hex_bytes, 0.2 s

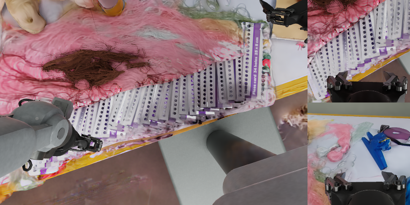R 263 703 311, -36 58 73, 89 -2 45, 89. L -272 731 -96, -5 98 -19, 97 1 -25, 89. Camera 872, -9 100 3, 100 9 0

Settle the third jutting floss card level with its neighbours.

8008008008008008000007FE80980580080080000C
